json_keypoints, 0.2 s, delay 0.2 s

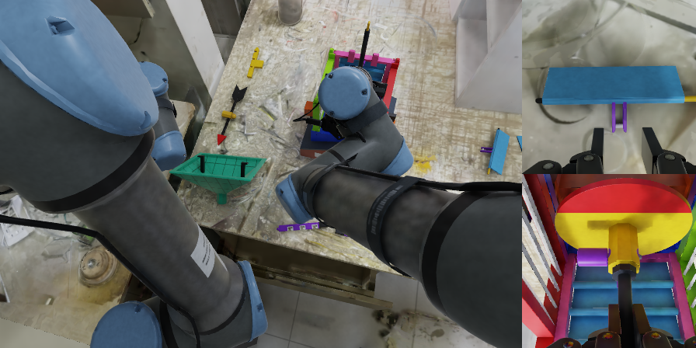R 613 -9 224, 66 -8 -75, 10 100 -2, 10. L 384 496 133, -14 42 -90, 96 29 -1, 27. Camera 91 7 885, 36 21 -91, 23 -96 -13
{"right": {"points": [534.7, 0.2, 314.4, 612.0, -24.3, 224.6, 615.0, 6.0, 224.1]}, "left": {"points": [400.5, 445.2, 240.9, 406.3, 502.8, 133.2, 361.6, 489.0, 133.6]}}

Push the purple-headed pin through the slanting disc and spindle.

{"right": {"points": [535.1, 0.2, 309.7, 613.0, -19.0, 219.9, 614.9, 0.9, 219.6]}, "left": {"points": [400.4, 445.1, 240.9, 406.4, 502.8, 133.2, 361.5, 489.0, 133.6]}}
